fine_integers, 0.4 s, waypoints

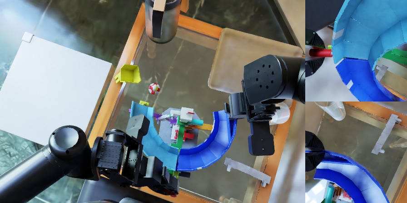R 375 -157 180, -3 -2 -100, -39 92 -1, 4. L 130 -50 193, -18 -67 -72, 37 -73 58, 15. Camera 172 16 1086, 18 6 -98, 31 -95 0
37451,-15733,18022,6171,-30485,284,352,12999,-4982,19288,23856,3783,-4001,1462

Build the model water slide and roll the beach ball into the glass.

37452,-15735,18022,6171,-30483,288,0,13348,-4980,19081,23870,3778,-3980,0
